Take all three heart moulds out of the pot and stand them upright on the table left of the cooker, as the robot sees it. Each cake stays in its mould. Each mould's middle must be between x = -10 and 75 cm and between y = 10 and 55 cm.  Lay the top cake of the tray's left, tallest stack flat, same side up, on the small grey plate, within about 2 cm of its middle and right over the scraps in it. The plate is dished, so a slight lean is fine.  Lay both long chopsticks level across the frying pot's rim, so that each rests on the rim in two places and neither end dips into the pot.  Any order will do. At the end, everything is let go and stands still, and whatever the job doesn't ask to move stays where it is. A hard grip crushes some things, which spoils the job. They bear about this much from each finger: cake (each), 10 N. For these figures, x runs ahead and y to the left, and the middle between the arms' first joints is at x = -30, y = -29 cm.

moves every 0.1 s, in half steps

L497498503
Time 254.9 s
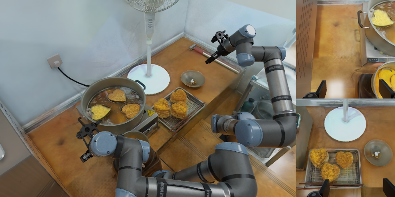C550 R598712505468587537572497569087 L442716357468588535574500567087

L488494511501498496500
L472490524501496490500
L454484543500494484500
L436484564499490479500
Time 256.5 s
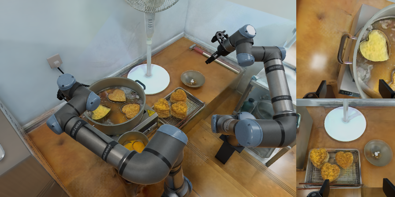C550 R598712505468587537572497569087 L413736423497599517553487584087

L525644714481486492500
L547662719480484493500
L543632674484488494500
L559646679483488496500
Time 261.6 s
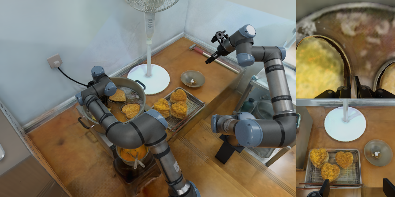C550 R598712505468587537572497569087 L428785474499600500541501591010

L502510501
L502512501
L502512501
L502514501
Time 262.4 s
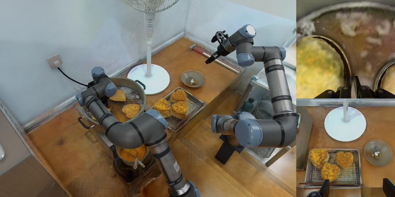C550 R598712505468587537572497569087 L428787474499600500541500591010

L503508500
L503506500
hold
hold
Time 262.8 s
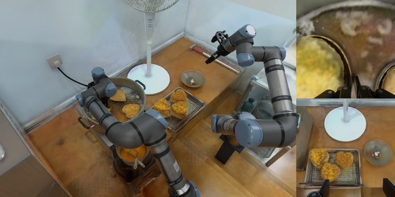C550 R598712505468587537572497569087 L428788474499600500541501591010

hold
hold
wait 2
L497496500500500500489
L497496500500500500489
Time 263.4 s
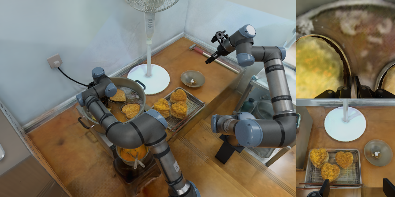C550 R598712505468587537572497569087 L429788474500600499541501591010

L497494500500500500489
L497494500
L498496499
L498496499
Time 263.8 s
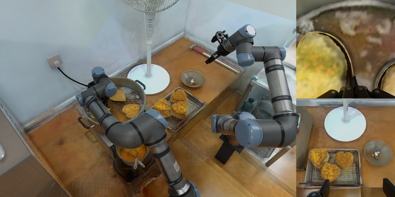C550 R598712505468587537572497569087 L428787474500600499541501591002

hold
hold
L497476500
L499454502
L500408500
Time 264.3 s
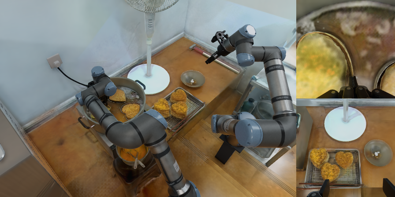C550 R598712505468587537572497569087 L428785474500600499541501591002

L500368500
L500338500
L500320500
L501358498
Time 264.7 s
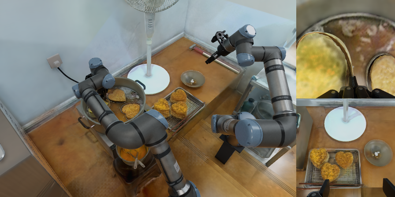C550 R598712505468587537572497569087 L428768474500600499541501591002

L496354489
L491352480
L478348451501506498497
L465348427501512498497
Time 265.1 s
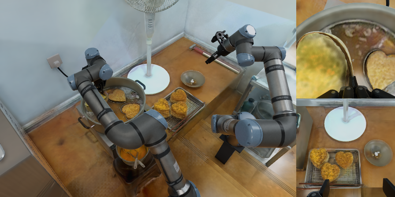C550 R598712505468587537572497569087 L427750472500600499542501591002

L452362398501518498497
L461396413500514500497
L455406400500516500497
L450410391500518500497
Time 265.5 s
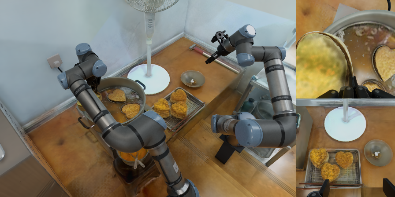C550 R598712505468587537572497569087 L422737462500600500547500588002

L443406377500520500497
L436402364500522500497
L451424394500516500497
L449422390500518500497
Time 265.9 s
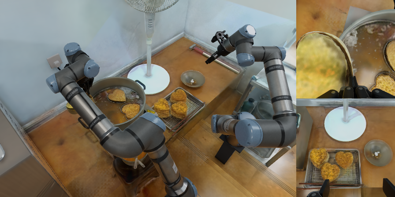C550 R598712505468587537572497569087 L415726448500600500554500584002

L447418386500518500497
L442410373500520500497
L436400364500522500497
L451422394500516500497
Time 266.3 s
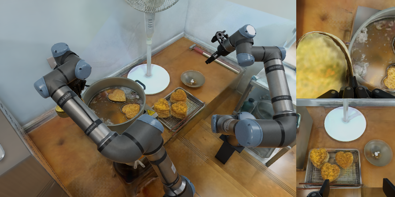C550 R598712505468587537572497569087 L408715432500600500561500579002

L449420390500516500497
L447418386502518501497
L442408373502520501497
L454426399502516501497
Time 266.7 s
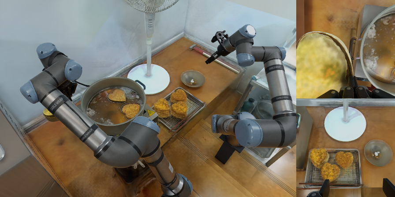C550 R598712505468587537572497569087 L401705418500600500567500574002

L468448429500512500497
L484470460500506500497
L493486481
L495496491
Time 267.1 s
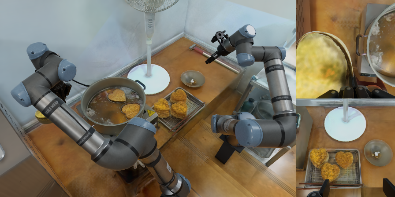C550 R598712505468587537572497569087 L398699412500600500570500572002

L497500497
hold
hold
hold
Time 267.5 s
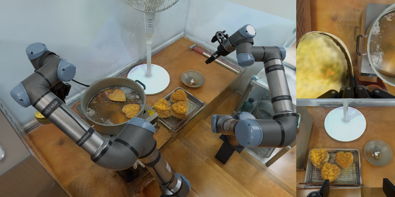C550 R598712505468587537572497569087 L398699411500600500570500572002

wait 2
L495508503
L481528510
L459564521
L436608533
L413654542
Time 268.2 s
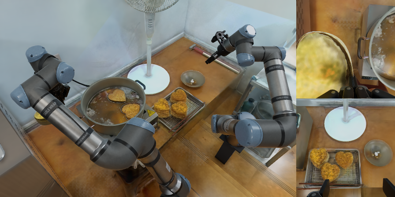C550 R598712505468587537572497569087 L395704413500600500570500572002

L398700548
L392744548
L415700536
L422728531
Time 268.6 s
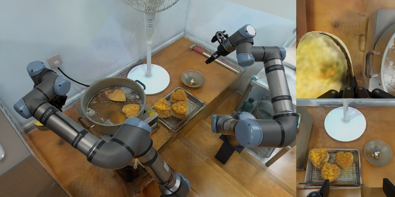C550 R598712505468587537572497569087 L382731419500600500570500572002

L431756523
L449708515
L457740508
L470764498
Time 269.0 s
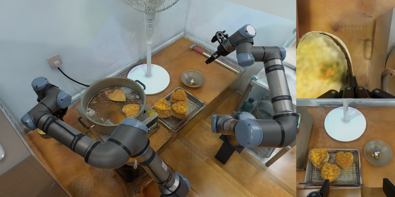C550 R598712505468587537572497569087 L374759422500600500570500572002

L480714496
L493738486
L509748476
L525764466
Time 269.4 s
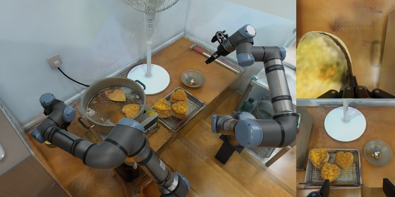C550 R598712505468587537572497569087 L373788421500600500570500572002

L526708469
L536700463
L545684459
L551672457
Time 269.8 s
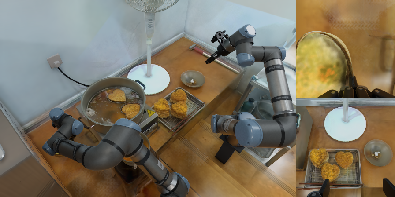C550 R598712505468587537572497569087 L377814417500600500570500572002

L550650458
L541614466
L529574477
L517542486
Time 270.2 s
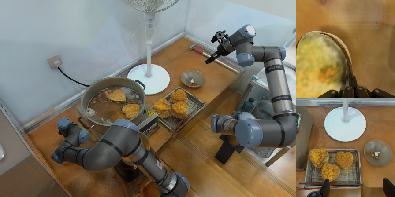C550 R598712505468587537572497569087 L382828413500600500570500572002

L509522492
L504510495
L501504498
hold
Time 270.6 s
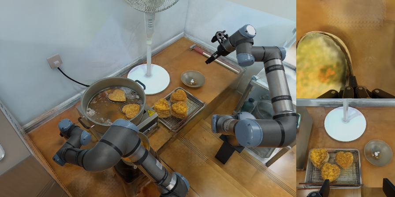C550 R598712505468587537572497569087 L383831412500600500570500572002

hold
L497496500
L497496500
hold
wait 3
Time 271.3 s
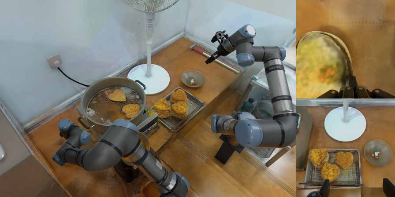C550 R598712505468587537572497569087 L383831412500600500570500572002

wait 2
L502506501
L502512501
L502518501
L502522501
L503526500
L503526500
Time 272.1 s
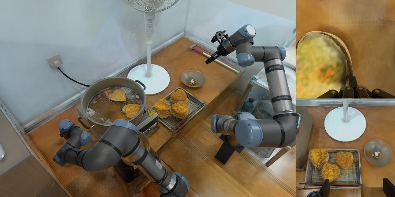C550 R598712505468587537572497569087 L383833412500600500570500572002

L503522500
L503516500
L503510500500500500514
L502508501500500500508
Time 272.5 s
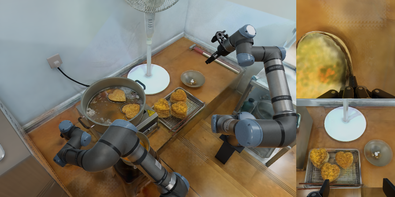C550 R598712505468587537572497569087 L383834412500600500570500572002

L502506501500500500508
L502504501500500500508
hold
hold
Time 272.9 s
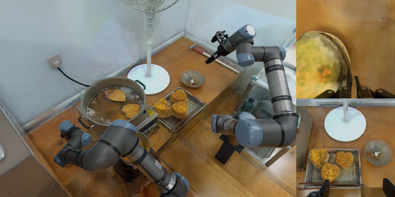C550 R598712505468587537572497569087 L383835412500600500570500572010

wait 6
L498470499
L498444499
L498402499
L497370500
L497342500500486500500
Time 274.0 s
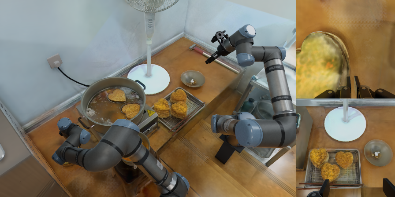C550 R598712505468587537572497569087 L383828412500600500570500572010

L497326500500474500500
L497314500500462500500
L498354499500466500500
L498352499502462501500
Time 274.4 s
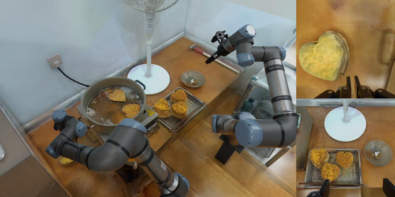C550 R598712505468587537572497569087 L383806412501600500560500580010

L498348499500458503500
L498332499500454503500
L498318499500450500500
L500356500500460500500
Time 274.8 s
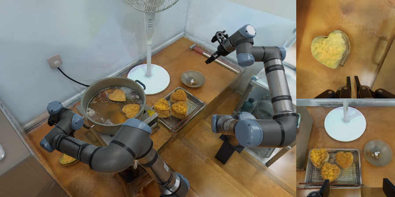C550 R598712505468587537572497569087 L383789412500600500547500588010

L500354500500460500500
L500348500500458500500
L500332500500454500500
L500318500500450500500
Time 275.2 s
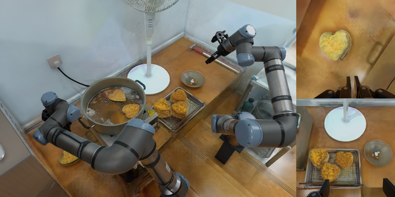C550 R598712505468587537572497569087 L383769412500600499528501596010

L500356500502460501500
L500354500502460501500
L500396500502472501500
L500426500500480500500
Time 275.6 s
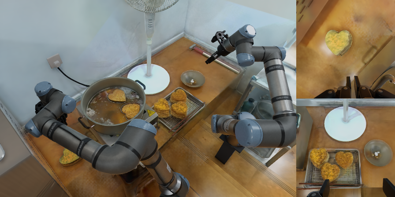C550 R598712505468587537572497569087 L383752412500600500512500599010

L500456500500488500500
L500476500500494500500
L500488500
L500494500
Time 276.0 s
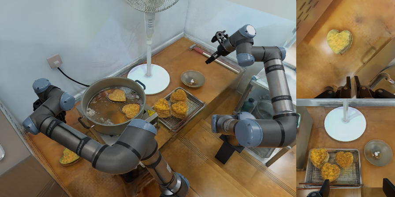C550 R598712505468587537572497569087 L383748412500600500508500600010

hold
hold
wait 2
L513508522
L554526576
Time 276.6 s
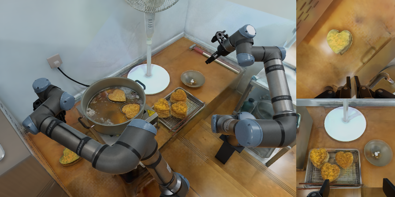C550 R598712505468587537572497569087 L383748413500600500508500600010

L616552654
L696584731
L676574701
L637556651
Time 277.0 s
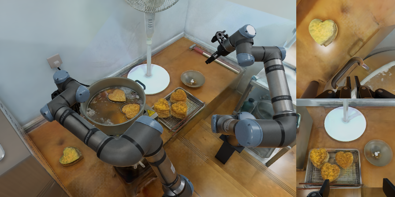C550 R598712505468587537572497569087 L398754431500600500508500600010

L689570676
L648554631
L734580679
L689564639
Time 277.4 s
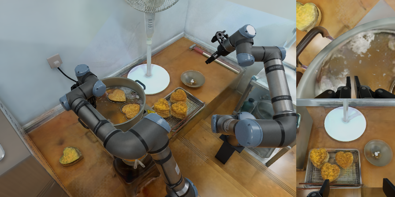C550 R598712505468587537572497569087 L421762453500600500508500600010

L758584662
L701564621
L749576629
L689558592
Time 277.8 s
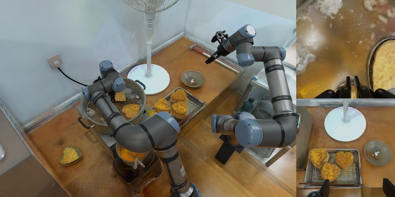C550 R598712505468587537572497569087 L448770470500600500508500600010

L705562588
L677552569
L631540549
L587526530
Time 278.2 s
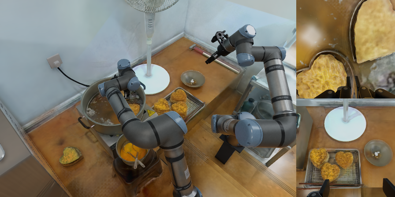C550 R598712505468587537572497569087 L469776478500600500508500600010

L547516516
L522510508
L509506502
hold
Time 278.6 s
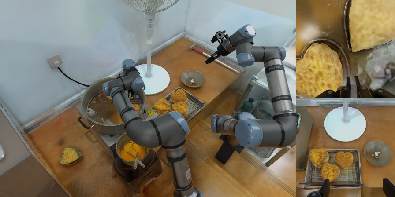C550 R598712505468587537572497569087 L474778480500600500508500600010

L494500498
L491498498
L491498498
L491498498
L491498498
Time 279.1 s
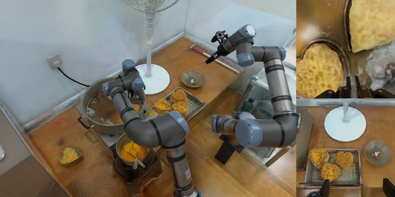C550 R598712505468587537572497569087 L474778480500600500508500600010

L496498499
hold
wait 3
L500506497500496500500
L497512495500490500500
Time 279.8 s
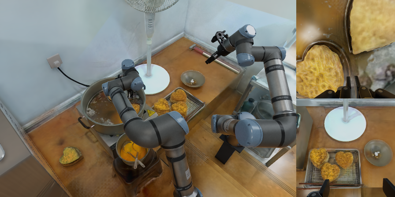C550 R598712505468587537572497569087 L473778480500600500508500600010

L495514496500490500500
L495518496500492500500
L497520497
L497520497
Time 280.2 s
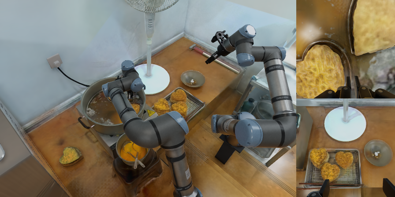C550 R598712505468587537572497569087 L473780479500600500504500600010

L498522499
L498522499
L498522499
L500520500
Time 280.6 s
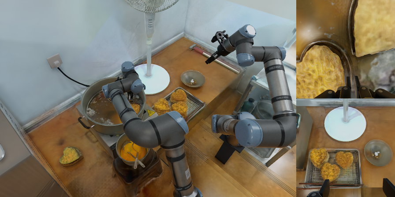C550 R598712505468587537572497569087 L472782479500600500504500600010

L500518500
L500518500
L500516500
L500516500
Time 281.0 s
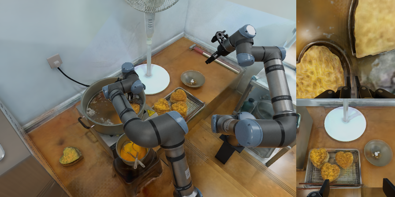C550 R598712505468587537572497569087 L472783479500600500504500600010

L500514500
L500514500
L500512500
L500512500
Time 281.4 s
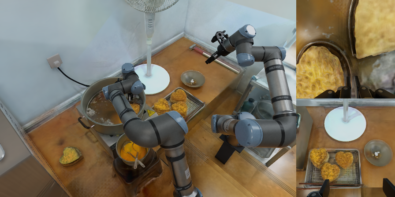C550 R598712505468587537572497569087 L472785479500600500504500600010

L500512500
L500512500
L500512500
L500512500
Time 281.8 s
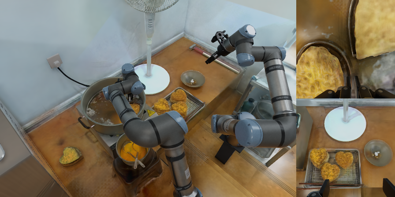C550 R598712505468587537572497569087 L472786479500600500504500600010

L500512497
L500512497
L500512497
L500510500
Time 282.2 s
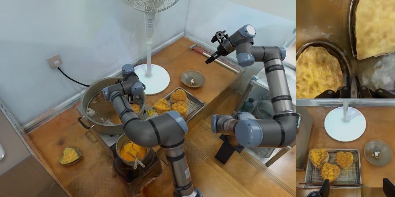C550 R598712505468587537572497569087 L472787479500600500504500600010

L500508500
L500506500
L500504500
hold
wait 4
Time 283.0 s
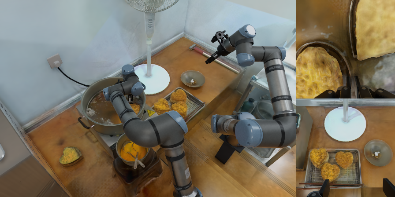C550 R598712505468587537572497569087 L472787479500600499504501600010

hold
hold
L500500500500500500489
L500498500500500500489
L500498500500500500489
